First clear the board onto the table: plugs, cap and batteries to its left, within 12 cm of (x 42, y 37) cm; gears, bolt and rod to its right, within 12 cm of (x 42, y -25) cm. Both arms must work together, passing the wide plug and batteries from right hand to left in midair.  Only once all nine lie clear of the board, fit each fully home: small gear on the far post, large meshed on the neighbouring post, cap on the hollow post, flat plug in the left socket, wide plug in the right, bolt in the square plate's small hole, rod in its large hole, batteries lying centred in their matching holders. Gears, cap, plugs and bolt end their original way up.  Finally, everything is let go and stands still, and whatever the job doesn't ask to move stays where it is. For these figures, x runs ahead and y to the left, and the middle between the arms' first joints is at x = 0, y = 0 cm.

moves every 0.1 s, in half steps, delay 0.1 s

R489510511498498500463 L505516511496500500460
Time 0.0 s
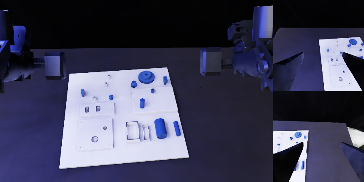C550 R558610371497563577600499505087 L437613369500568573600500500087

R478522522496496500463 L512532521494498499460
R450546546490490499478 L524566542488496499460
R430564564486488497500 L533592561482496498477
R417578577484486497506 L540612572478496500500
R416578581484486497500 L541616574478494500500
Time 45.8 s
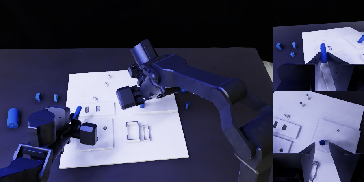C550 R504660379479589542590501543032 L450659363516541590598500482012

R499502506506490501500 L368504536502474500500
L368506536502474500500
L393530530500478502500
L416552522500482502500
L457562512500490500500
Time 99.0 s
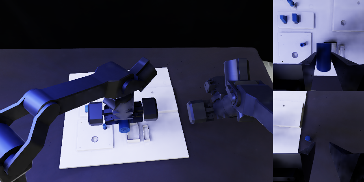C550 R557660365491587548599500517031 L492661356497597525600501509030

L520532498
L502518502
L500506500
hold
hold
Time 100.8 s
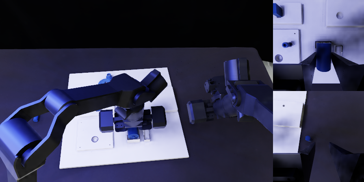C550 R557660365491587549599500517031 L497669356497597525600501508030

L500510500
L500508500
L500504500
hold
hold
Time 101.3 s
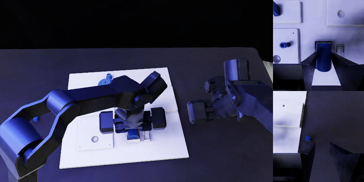C550 R557660365491587549599500517031 L497671356497597525600501508030

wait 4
L500502500500502500516
L500502500500500500515
L500500500500500500509
hold
hold
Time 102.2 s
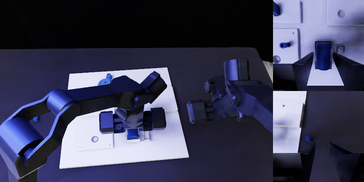C550 R557660365491587549599500517031 L497671356498597525600501508044

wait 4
L498482500
L498464498
L484450503
L467450507
R484496503 L422468517500500502486
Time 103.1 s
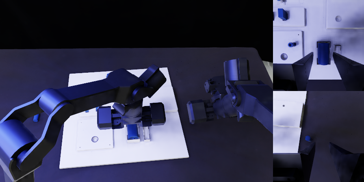C550 R557660365491587549599500517031 L495664357498597525600500508044

R469492507 L387482526500502502486
R449496513 L365498530
R438504516 L365502530500502500506
R457516510 L363502530
R484524505 L363502530502500502500
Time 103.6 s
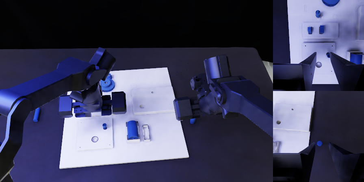C550 R546659367491587549598500517031 L466661363498597524600501508030

R498518500 L363504530
R498506500 L365504530
L365502530
L367504532500502502500
L387518528
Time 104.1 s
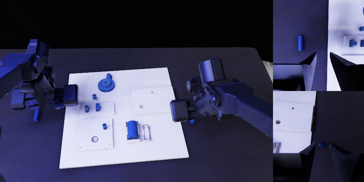C550 R545662367491587549598500517031 L431662371497597524600501508030

L408532522
L449536511
L481532506
L498518502
L500506500
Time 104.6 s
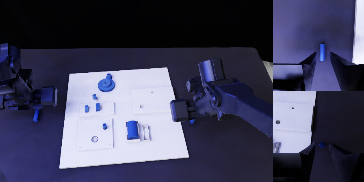C550 R545662367491587549598500517031 L416669374497597524600501507030

hold
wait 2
R502516504
R505534507
R504540504
R502532502
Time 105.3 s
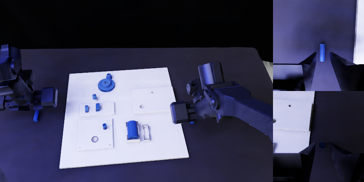C550 R546666368492587548599500517031 L416669374498597524600501507030

R500518500
R500506500
R500500500500500500478
R500500500500500500478
R500500500500500500491
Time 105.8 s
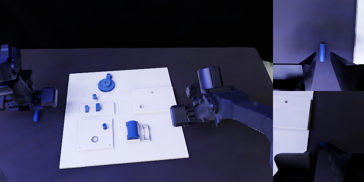C550 R546669368492587549599500517016 L416669374498597524600501507030

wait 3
R500500500500500500505
hold
R500482500
R500462500
R486440495500496500500
R471428491500492500500
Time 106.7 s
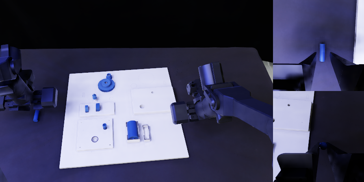C550 R546665368491587548598500517013 L416669374498597524600501507030

R425446481498480498500
R386470472494470497500
R364488468494464497500
R364494468494464495500
R363500465494462495500
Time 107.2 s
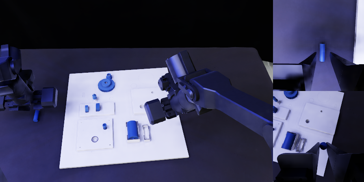C550 R522655363482589543592499539013 L416669374498597524600501507030

R363500465494464495500
R363498465494464497500
R362498467494464497500
R362500467492462497500
R363504465494462495500
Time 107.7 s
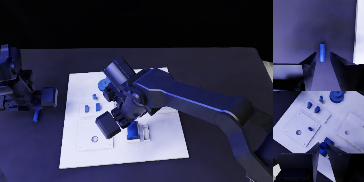C550 R487655355473591531575499566013 L416669374498597524600501507030

R390524472496470496500
R418544478496478498500
R461546492496490498500
R486538499
R500520502
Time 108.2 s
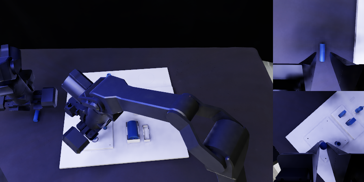C550 R466663349470593522560500580013 L416669374498597524600501507030

R500508500
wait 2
R502502500
R500508500
R500510500
R500508500
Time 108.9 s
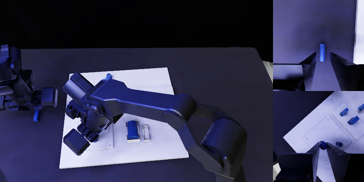C550 R466665349470593522560500580013 L416669374498597524600501507030

R502506500
R500504500
R500504500502500502500
R500504502504500504500
R502506498507500509500
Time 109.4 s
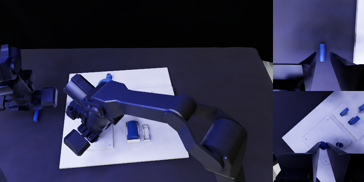C550 R466666350470592523560500580013 L416669374498597524600501507030

R504508496509500513500
R502506496509500513500
R502506498505500509500
R504506498505500507500
R502506498504500504500
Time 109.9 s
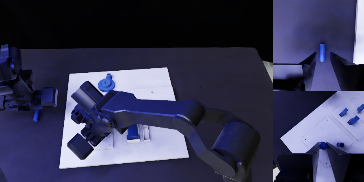C550 R466668349462588529560500580013 L416669374498597524600501507030

R502506498
hold
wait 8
R502502500500500500515 L500516500
R502500500500500500515 L500532504
R500500500500500500510 L500538502500502500500
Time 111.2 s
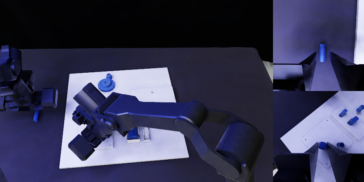C550 R466668349460587530560500580024 L416671375498597524600501507030

R498498500 L500532502
R500482500 L500516500
R502466500 L502506500
R522446502500506500500 L502500500500500500479
R544438502500510500500 L500500500500500500479
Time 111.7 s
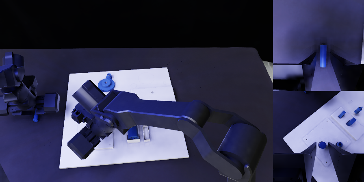C550 R467664349461587530560500580027 L416676375498597524600501506024

R584452506500520500500 L500500502500500500491
R614472508500528500500
R630486508500532500500 L500482500
R632484508500532500500 L500466498
R632484508500532500500 L504438498
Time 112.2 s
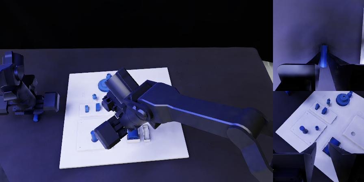C550 R491655350467587537575500566027 L416674375498597524600501506012

R634484508500532500500 L506418497
R632484508500532500500 L543426490
R632484508500532500500 L580448481
R632484508500532500500 L613476474496500498500
R632484508500532500500 L625490471
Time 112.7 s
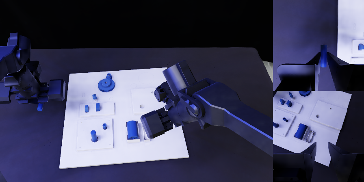C550 R524650353479587545591500542027 L427658373498597524600501506012

R632484506500532500500 L631500470496498498500
R630484506500530500500 L633500470496498500500
R612486504500526500500 L631500470
R594488505502522500500 L631498472496498500500
R560490503502514500500 L631498472
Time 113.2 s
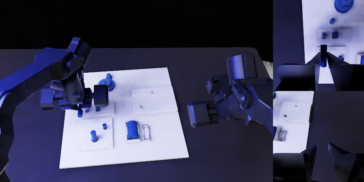C550 R555647354491587548598500517027 L460657365498598521600501506012

R538492503502510500500 L631500472496498498500
R514496501 L631500472
R506500501 L631500470496498498500
L625510471
L619518475496498500500
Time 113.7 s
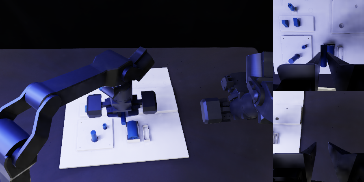C550 R562646354494587549599501511027 L493657358498598519600500507012

L580542485
L545560492
L516556497
L506538503
L500516502
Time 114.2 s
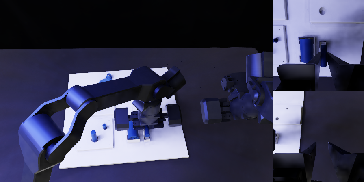C550 R562646354494587549599501511027 L508668355497598518600501508012

L498506502
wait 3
L500504500
L500508500
L502508500500502498500
L502508500
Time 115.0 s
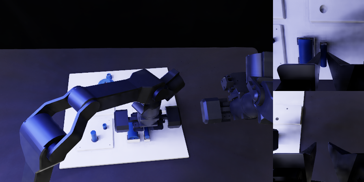C550 R562646354494587549599501511027 L507670355498598518600501508012

L500508500
L500508500
L500508504
L501506506504500500500
L502506504510500501500
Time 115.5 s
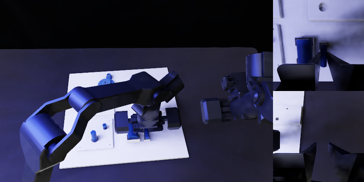C550 R562646354494587549599501511027 L508672355498598519600500508012

L500510500514500501500
L500504500508500501500
hold
hold
hold
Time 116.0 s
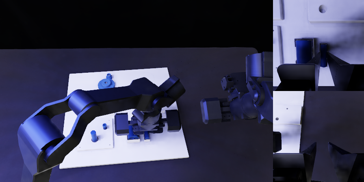C550 R562646354494587549599501511027 L507673356497597525600501507012

hold
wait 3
L500500500500500500516
L500500500500500500516
L500500500500500500509
hold
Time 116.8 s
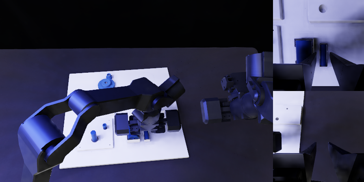C550 R562646354494587549599501511027 L507673356497597525600501507028

hold
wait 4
L500482500
L500464500
L485436491510510499500
L468418481518522496500
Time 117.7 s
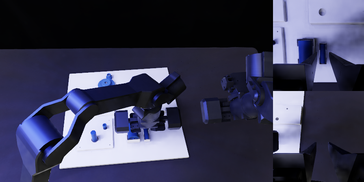C550 R562646354494587549599501511027 L507668355498597525600501507026

L441426465533542495500
L422442455543556494500
L424458455545556494500
L433462460539550493500
L454474472526534496500
